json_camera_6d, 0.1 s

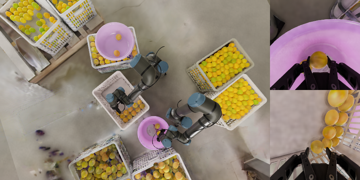R -191 239 1390, 16 55 82, 65 57 -51, 66. L 275 483 1377, 0 8 100, -48 87 -7, 60. Camera 1473, 1 -8 -100
{"right": {"position": [-0.191, 0.239, 1.390], "rotation": [0.746, -0.610, 0.266, 0.646, 0.567, -0.511], "gripper": 0.066}, "left": {"position": [0.275, 0.483, 1.377], "rotation": [0.876, 0.481, -0.036, -0.482, 0.873, -0.070], "gripper": 0.060}}

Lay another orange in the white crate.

{"right": {"position": [-0.192, 0.238, 1.390], "rotation": [0.747, -0.610, 0.266, 0.646, 0.567, -0.511], "gripper": 0.067}, "left": {"position": [0.275, 0.485, 1.376], "rotation": [0.876, 0.480, -0.037, -0.482, 0.874, -0.070], "gripper": 0.021}}
